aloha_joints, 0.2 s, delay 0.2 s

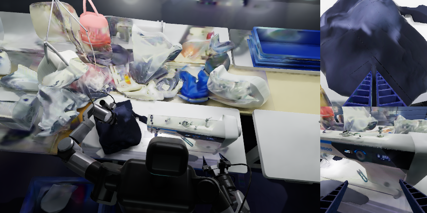R joints 65 -45 -13 -137 5 -16 -46, 243 -314 217, 93 27 -27, 28 -96 -1, 103. L joints -40 70 -33 -89 72 72 80, 447 361 131, 29 -7 -96, -24 -97 0, 10. Camera -154 -4 1401, 52 3 -86, 9 -100 2
[-0.706, 1.228, -0.568, -1.560, 1.251, 1.257, 1.390, 0.09, 1.135, -0.786, -0.218, -2.397, 0.086, -0.278, -0.811, 1.00]

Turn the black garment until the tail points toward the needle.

[-0.696, 1.231, -0.563, -1.547, 1.268, 1.245, 1.420, 0.00, 1.135, -0.786, -0.218, -2.397, 0.086, -0.278, -0.811, 1.00]
